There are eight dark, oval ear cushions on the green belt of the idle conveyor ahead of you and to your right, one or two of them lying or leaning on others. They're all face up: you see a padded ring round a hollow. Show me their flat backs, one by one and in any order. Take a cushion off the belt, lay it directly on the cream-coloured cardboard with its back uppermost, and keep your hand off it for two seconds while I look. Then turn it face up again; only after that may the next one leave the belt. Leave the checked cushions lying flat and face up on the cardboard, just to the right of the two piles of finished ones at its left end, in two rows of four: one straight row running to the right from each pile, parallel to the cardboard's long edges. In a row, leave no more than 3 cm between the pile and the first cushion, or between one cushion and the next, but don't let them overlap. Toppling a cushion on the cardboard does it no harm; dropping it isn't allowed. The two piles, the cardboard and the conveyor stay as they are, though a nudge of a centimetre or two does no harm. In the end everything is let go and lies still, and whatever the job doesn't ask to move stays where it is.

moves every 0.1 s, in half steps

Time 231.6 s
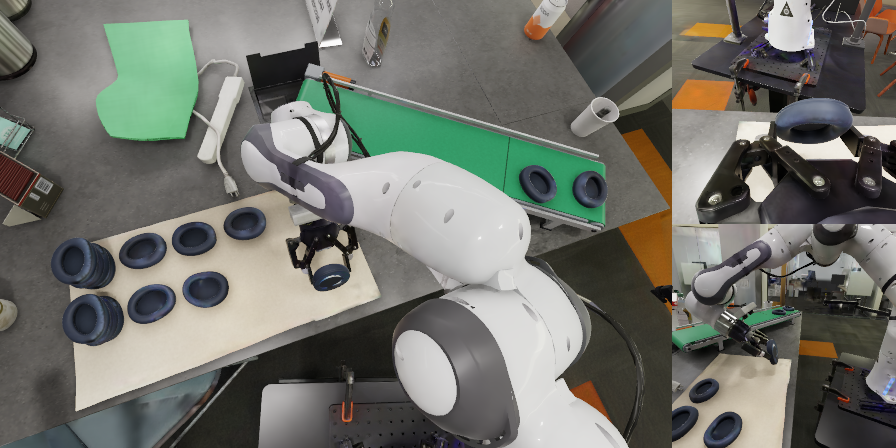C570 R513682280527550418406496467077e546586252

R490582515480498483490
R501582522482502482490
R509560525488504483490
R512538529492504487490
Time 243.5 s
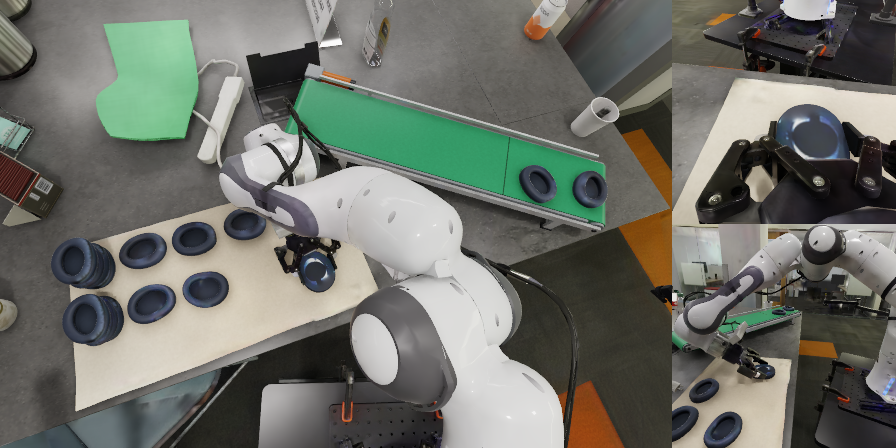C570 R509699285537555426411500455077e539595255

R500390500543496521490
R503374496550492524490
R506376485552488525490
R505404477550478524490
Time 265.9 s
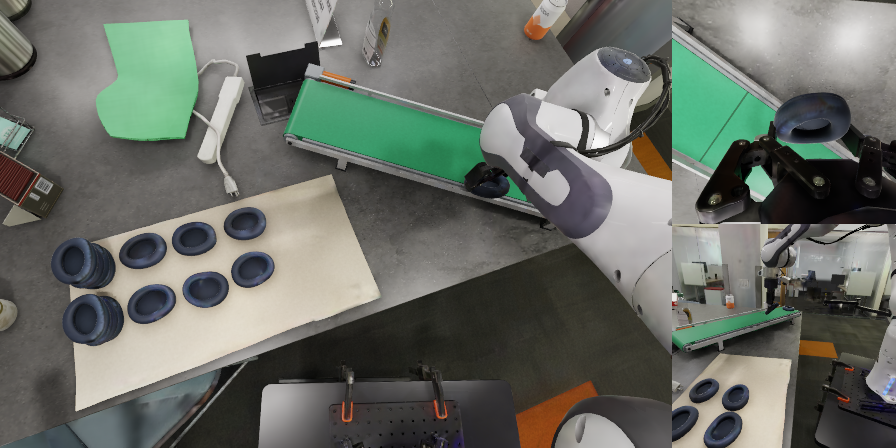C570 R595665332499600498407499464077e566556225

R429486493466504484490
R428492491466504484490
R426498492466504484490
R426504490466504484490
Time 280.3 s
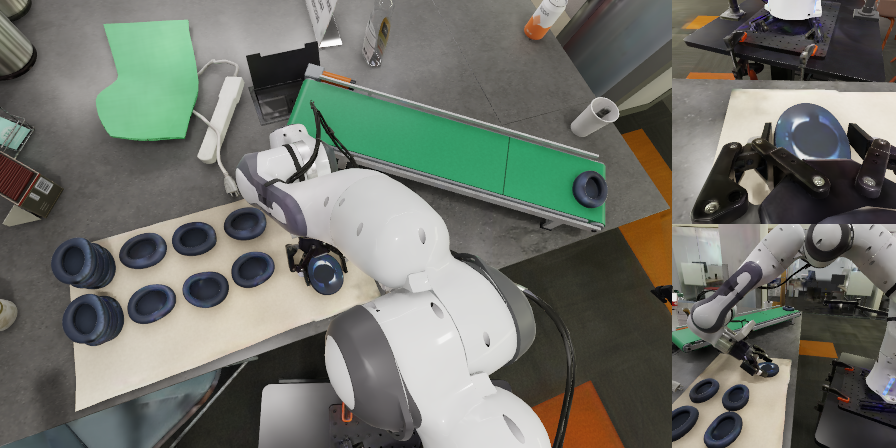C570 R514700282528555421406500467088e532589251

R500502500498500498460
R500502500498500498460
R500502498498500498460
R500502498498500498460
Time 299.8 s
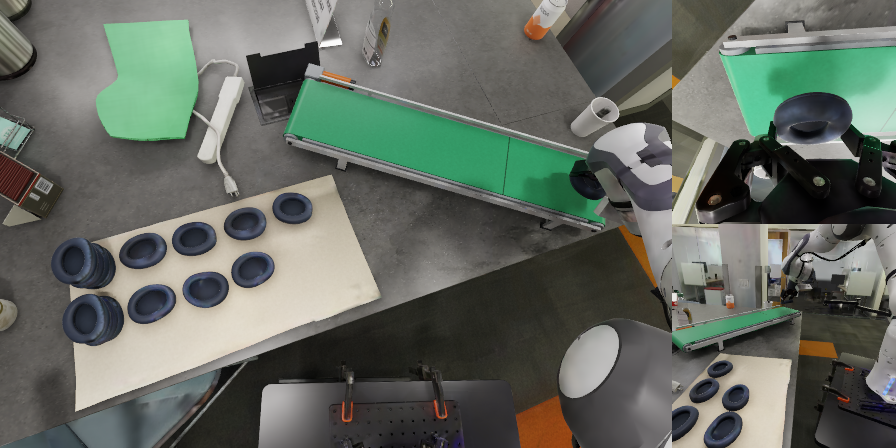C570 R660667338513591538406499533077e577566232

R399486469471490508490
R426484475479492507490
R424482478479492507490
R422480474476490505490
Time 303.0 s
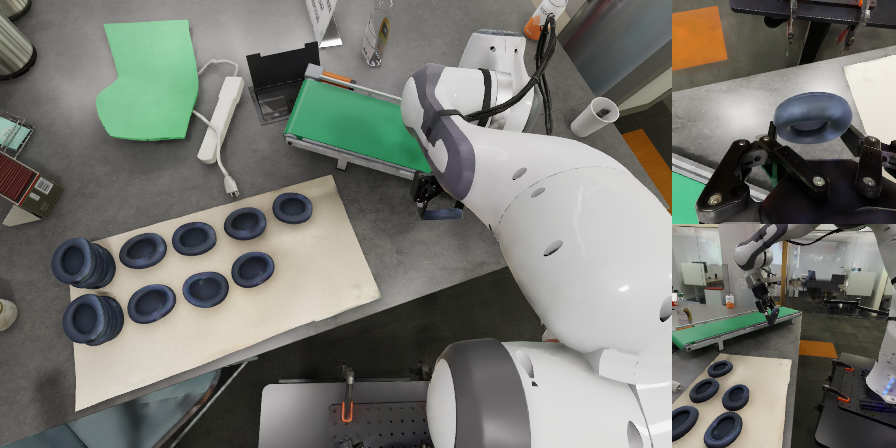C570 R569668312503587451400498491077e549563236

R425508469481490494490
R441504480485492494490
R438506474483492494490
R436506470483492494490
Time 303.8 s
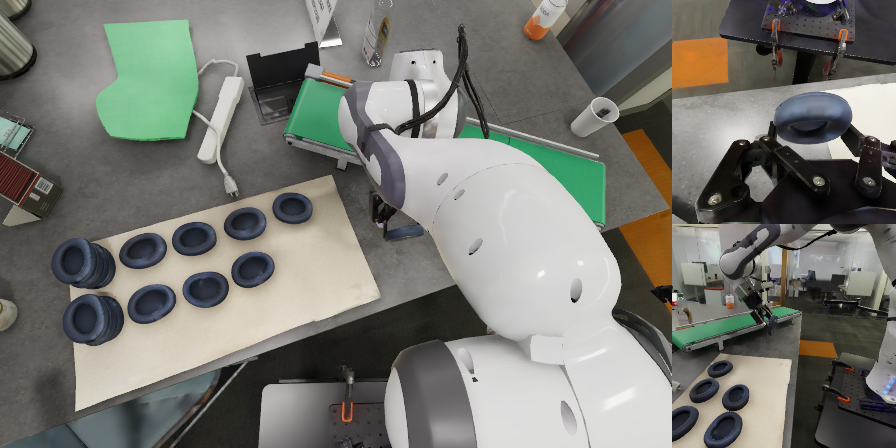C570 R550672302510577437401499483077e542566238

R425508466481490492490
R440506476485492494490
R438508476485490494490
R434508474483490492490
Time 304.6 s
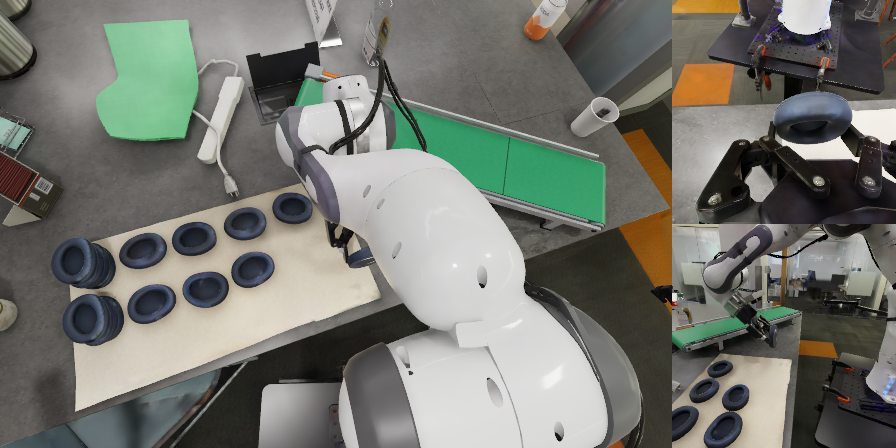C570 R531676289520564425403499474077e533571241

R420510476481490492490
R436508486485494494490
R433522485485494492490
R431532483481494492490
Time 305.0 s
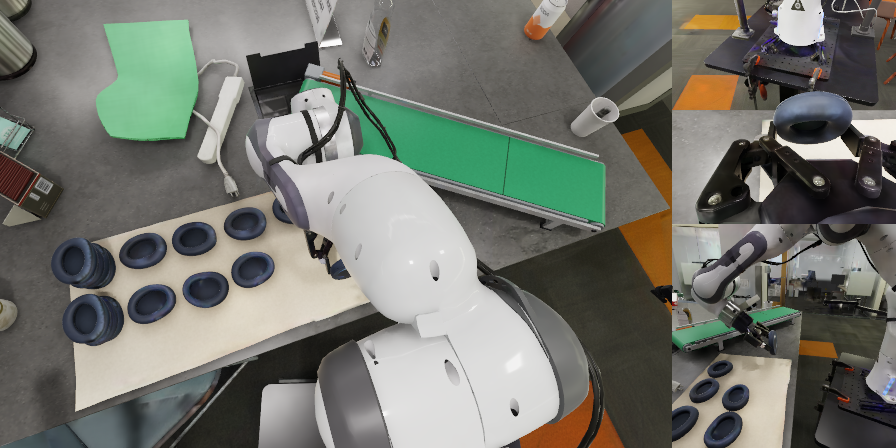C570 R522678284526556421405500469077e529576243

R435534484481496492490
R442552489479496493490
R449568495477498493490
R460572503479500493490
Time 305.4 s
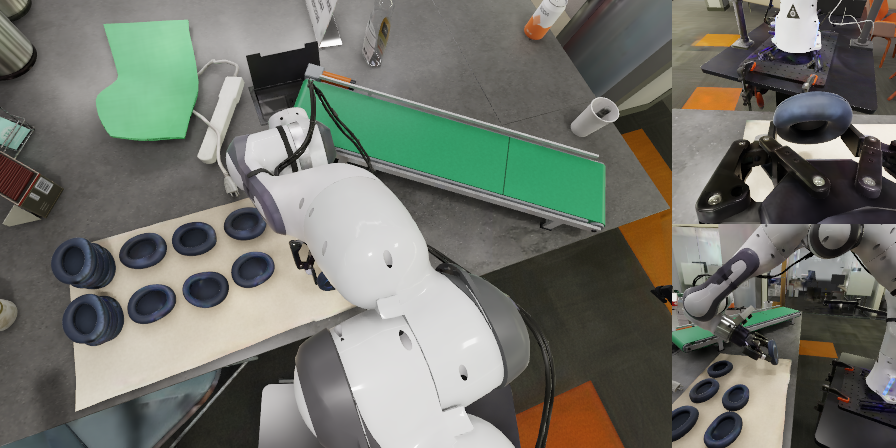C570 R516686280531546417406500465077e524586247

R469574510481504492490
R476554513487504496490
R476532515494504499490
R476510515498504500514
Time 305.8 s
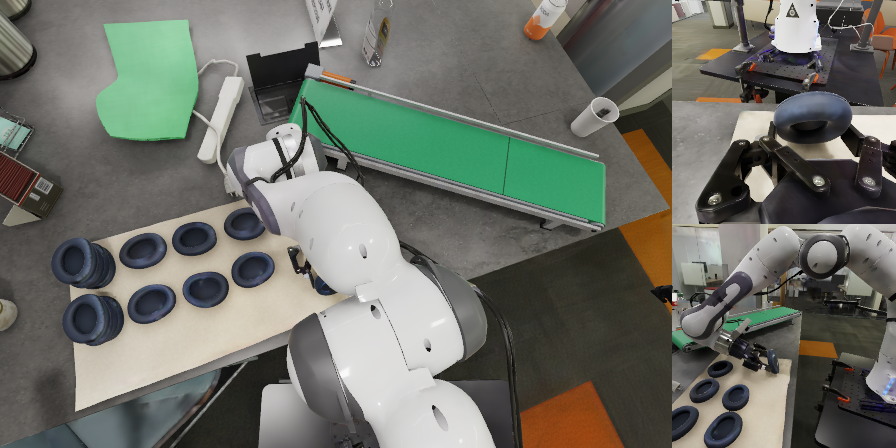C570 R516694280533539414407501465077e522597251

R476502515500506502511
R478502515502506502511
R478502513502506502506
R479502509
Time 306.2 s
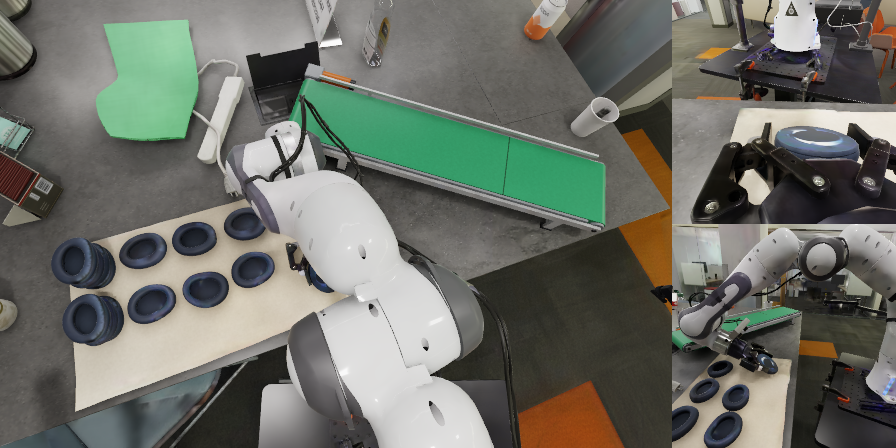C570 R514694281532540414406501465088e522599252

R483500506
R490500503
R496500501
hold
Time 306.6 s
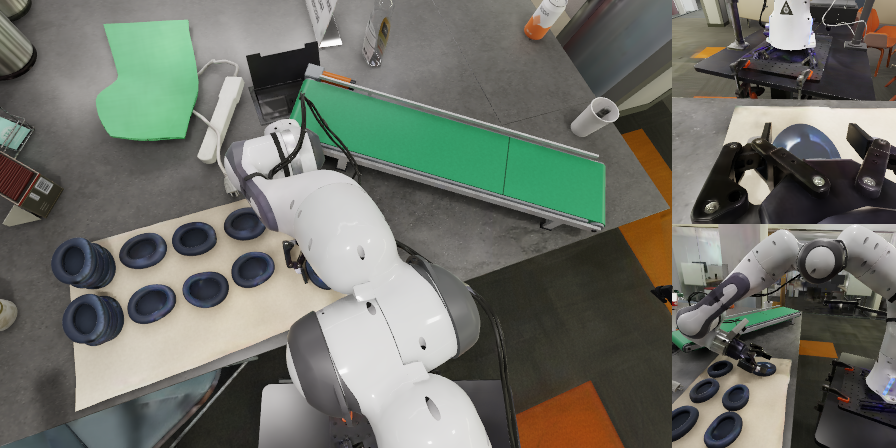C570 R512694282531540414406500467088e522600252

hold
hold
R495488521
R485480542
R476470566511498505500
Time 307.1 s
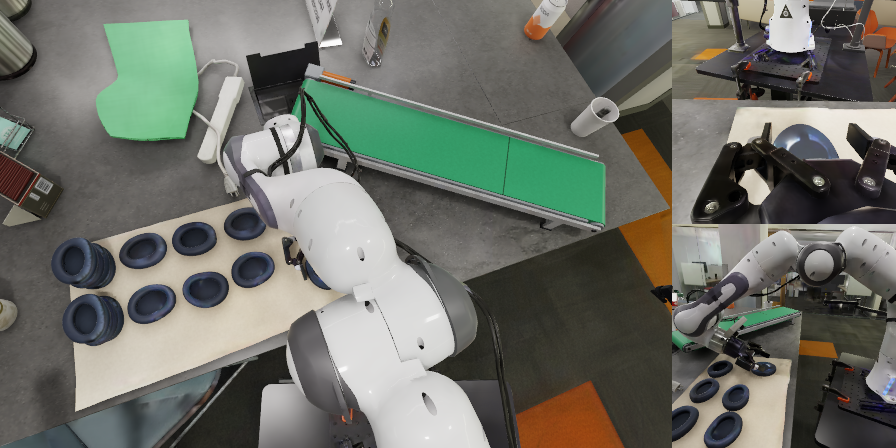C570 R512692285530540413406501467088e522602253

R472470576521498507500
R478478561521500507500
R483474553528500510500
R484476548536500513500
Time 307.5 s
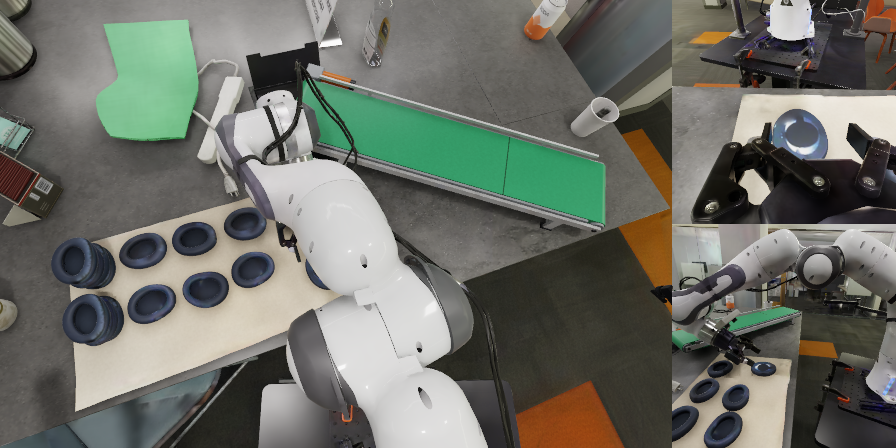C570 R508688294529550419406501467088e522602253

R484472548545500516500
R485464542547500518500
R490462528542500515500
R494466513536500513500
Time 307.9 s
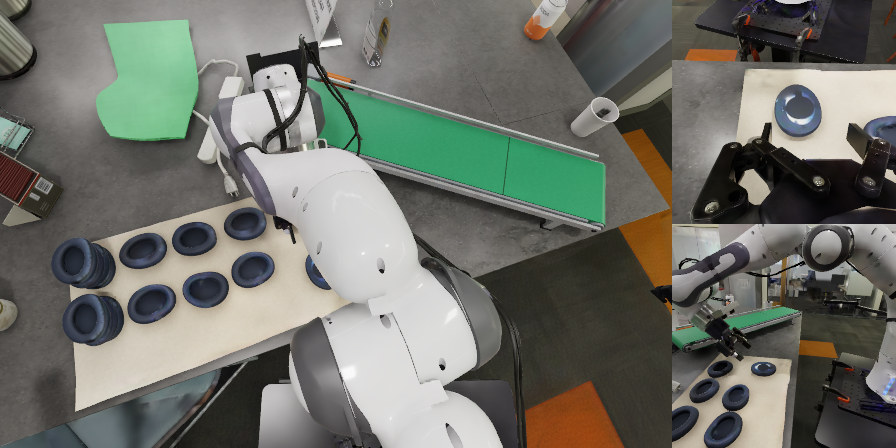C570 R505684304524569431405500467088e523591249

R499480496523498509500
R502492486513498504500
R504500481508498503500
R504506483506498501500
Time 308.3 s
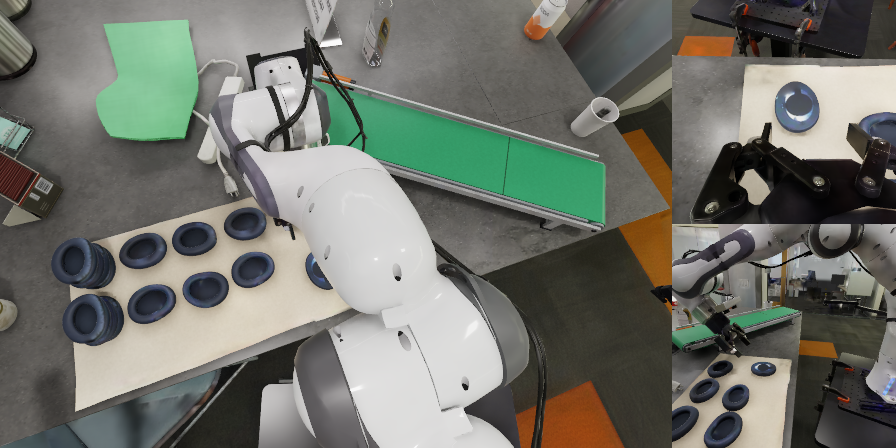C570 R505682304522573435405500468088e524584246

R502506486506498501500
R500502488506496501500
R502498488
R506500485
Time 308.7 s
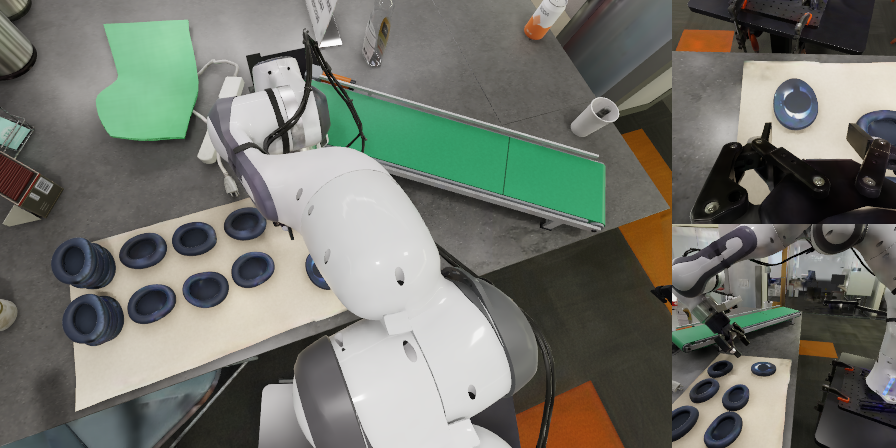C570 R504681304521575438405500467088e524581245

R508506485
R511510489
R509510495
R506508499
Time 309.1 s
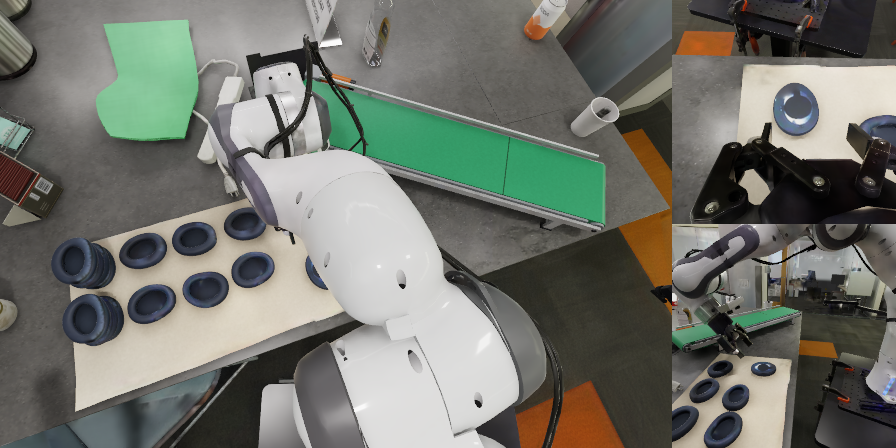C570 R505682302522575437405500467088e524579244

R503502504
R501500506
R501500506
R501500506
R501500506
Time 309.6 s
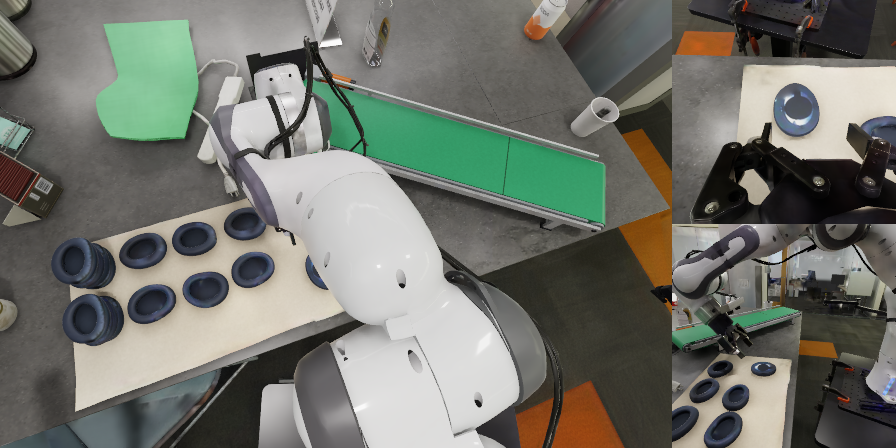C570 R505682302522575437406500467088e524579244

R501500506
R499500506
R499500506
R499500504
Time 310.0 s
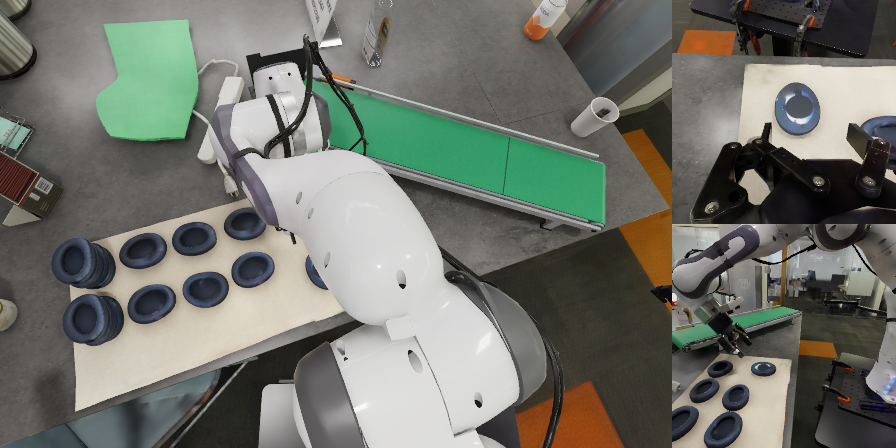C570 R505682303522575438406500466088e524579244

hold
hold
hold
hold
hold
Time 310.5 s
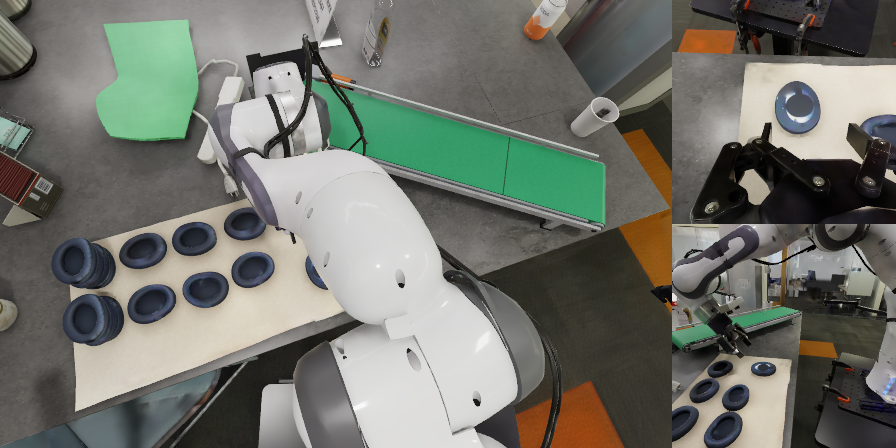C570 R505682303522575438406500466088e524580244

hold
hold
hold
R502496498
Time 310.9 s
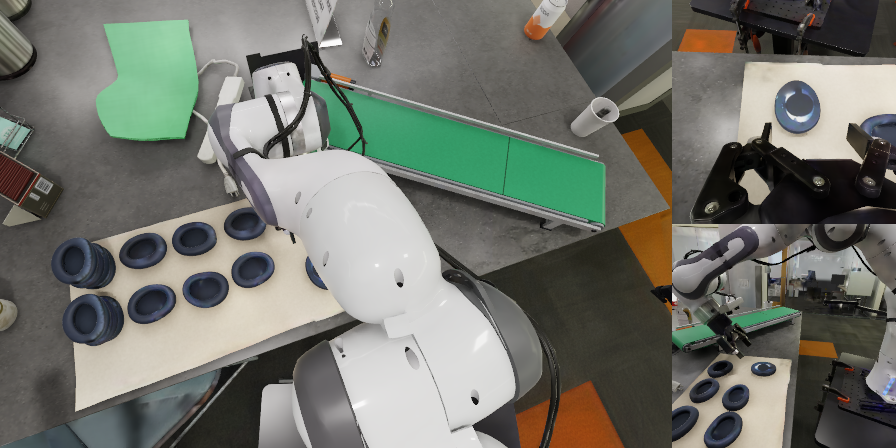C570 R505683303523575438406500466088e524580244

hold
hold
hold
hold
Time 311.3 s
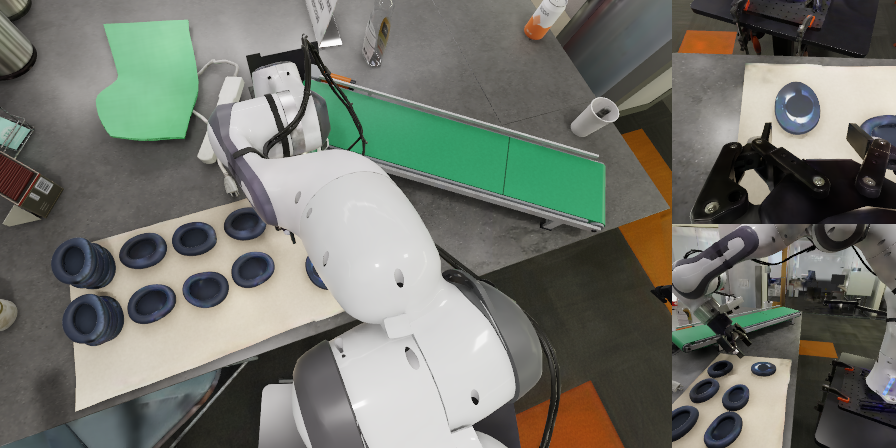C570 R505682303523575438406500466088e524580244

hold
hold
hold
hold
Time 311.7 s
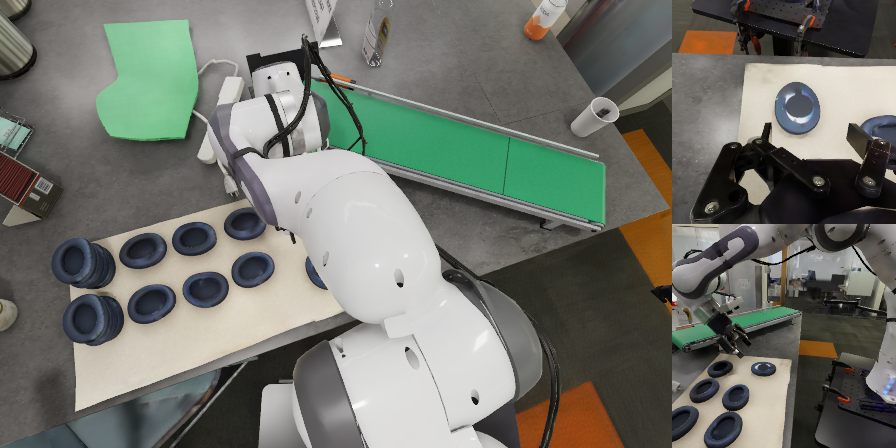C570 R505682303523575438406500466088e524580244

hold
hold
hold
hold
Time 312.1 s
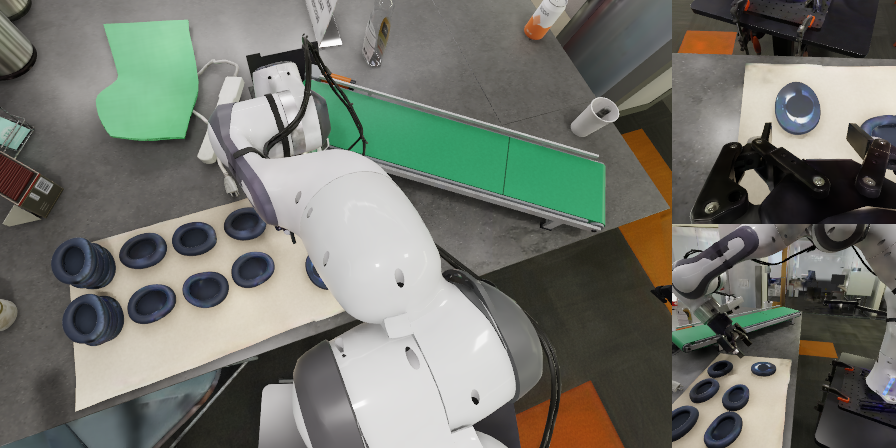C570 R505682303523575438406500466088e524580244

hold
hold
hold
hold
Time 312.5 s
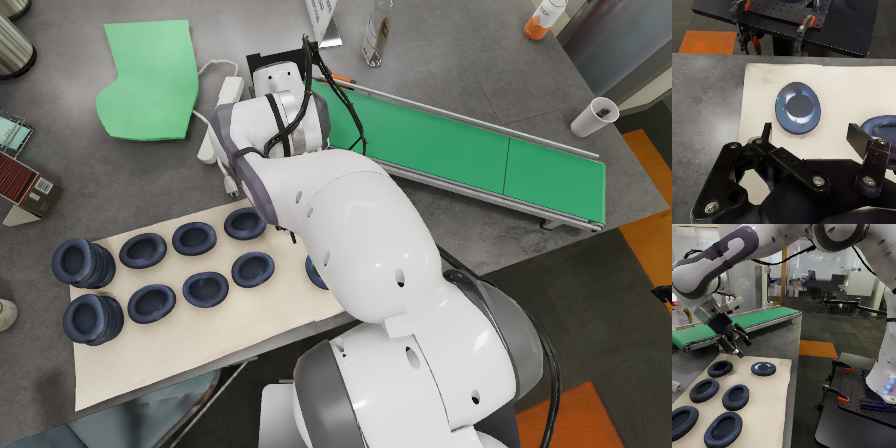C570 R505682303523575438406500466088e524580244

hold
R503520494494502499500
R507538489487502496500
R510556485483502494500
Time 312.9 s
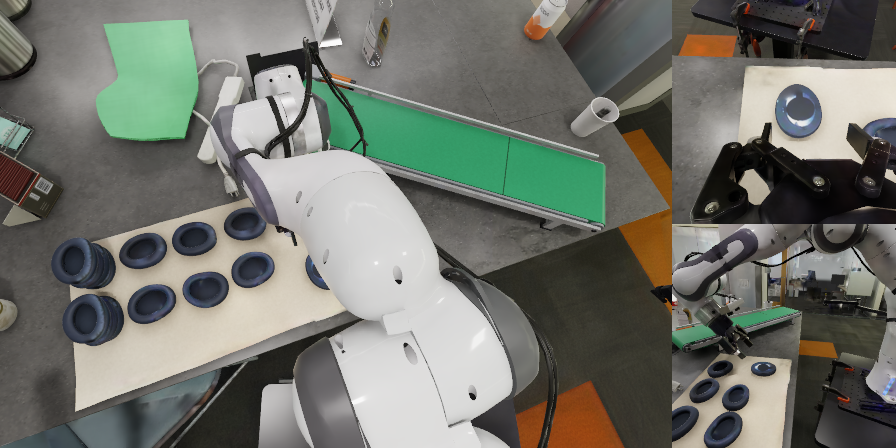C570 R506684301523572435406500467088e524582245

R510570485481502492500
R510574483479502493500
R510570483479502493500
R511558474481502494500
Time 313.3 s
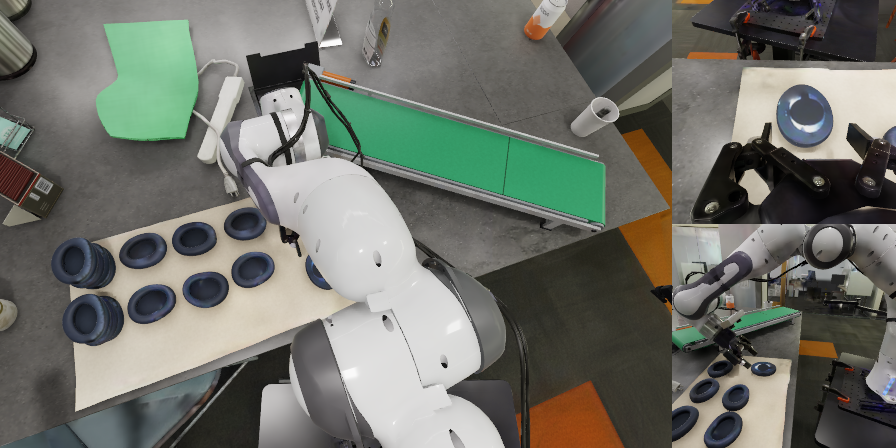C570 R509694297526564427406501467088e523591250

R512544468483502496500
R507524477490502497500
R507512475492502499500
R507504473492502499500
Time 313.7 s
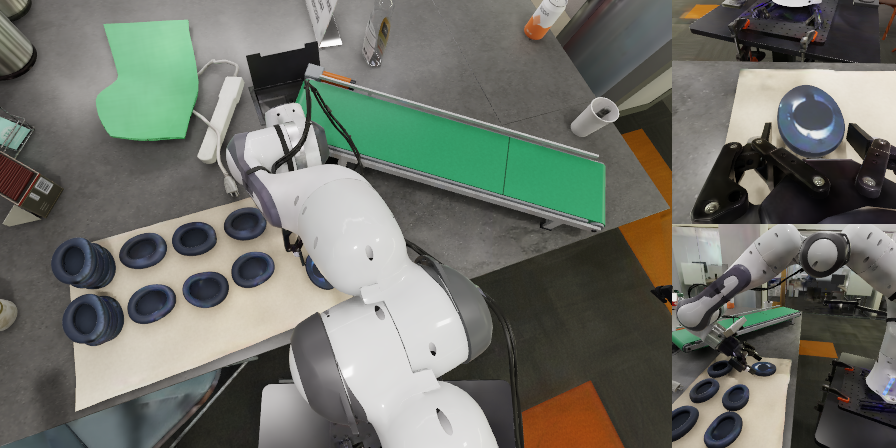C570 R511699293527559424405501467088e523596251

R508502469492502499500
R506504471494502499500
R506504471
R504504471496500501500
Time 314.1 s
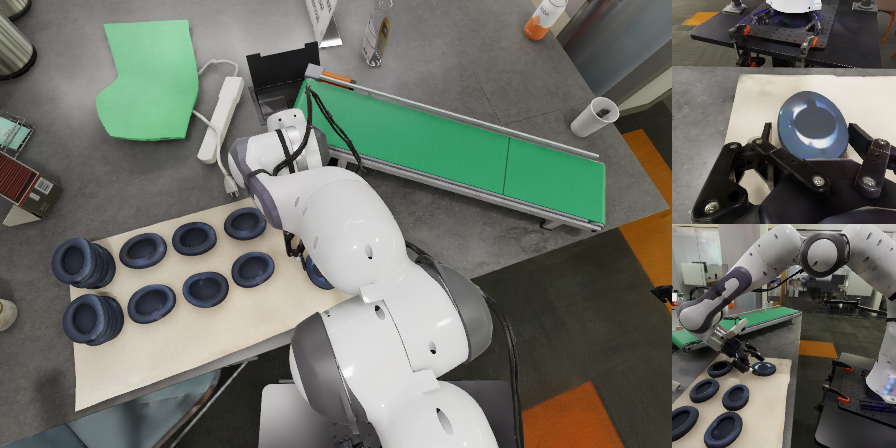C570 R512700290527556422405501468088e523596251

R504502471496500501500
R504502471496500501500
R506500471
R507498473498500500500
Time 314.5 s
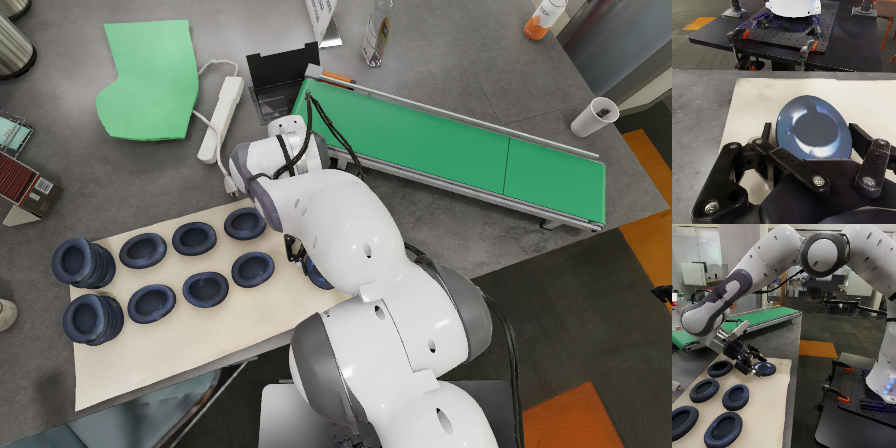C570 R512701287528553420405500467088e523596251

R505496479
R504494483
R502494488
R501492490
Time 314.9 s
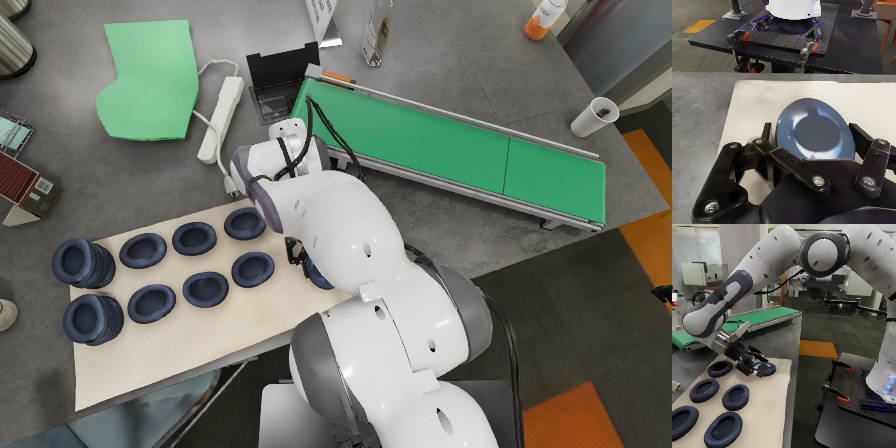C570 R513701286528552420405500467088e523596251

R501492490
R501494490
R501496492
R501500494
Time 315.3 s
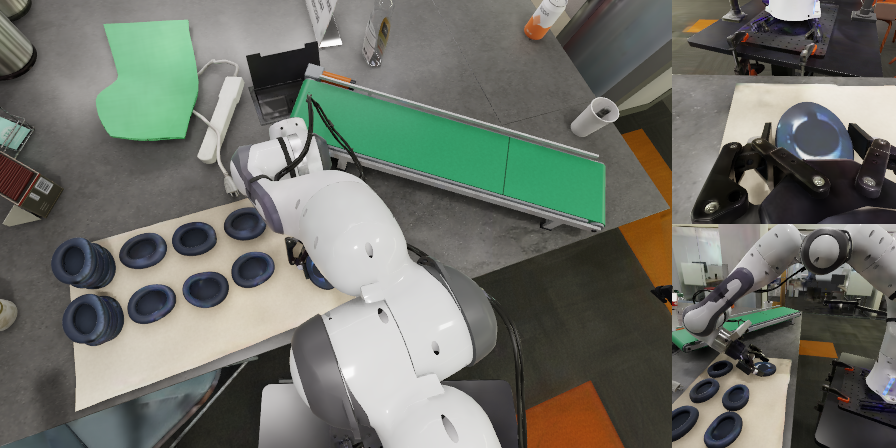C570 R513700286528553420405500468088e523594251

R499502496
R499504496
R498504498
R498504500
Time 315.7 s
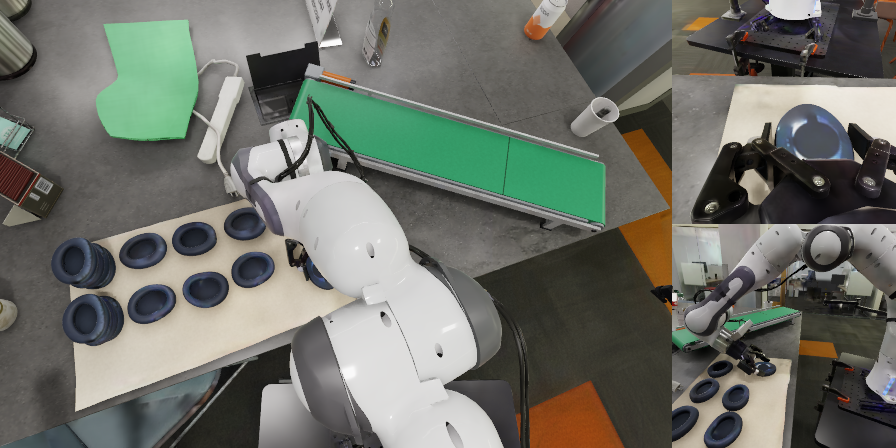C570 R513700285528554420406500467088e523592250

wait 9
R496502503
hold
hold
hold
